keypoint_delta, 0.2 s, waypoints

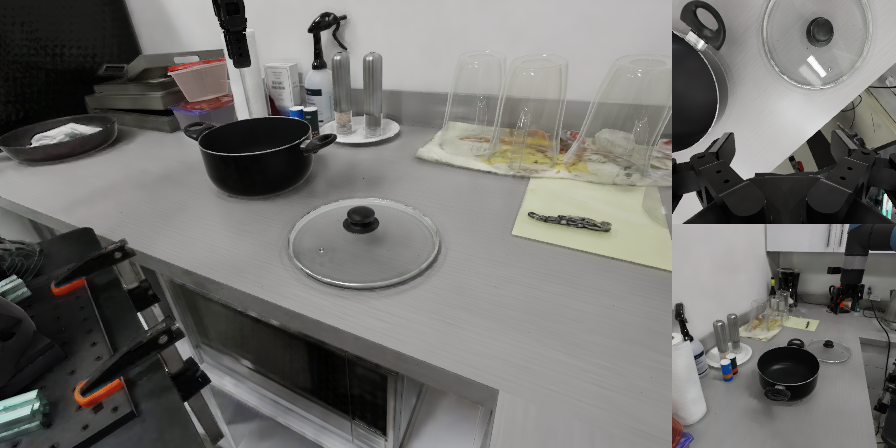R -136 67 527, 2 100 -1, 31 -1 -95, 85. Camera 352, -4 54 84, 100 7 0

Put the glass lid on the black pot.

R587588491499501500499500500
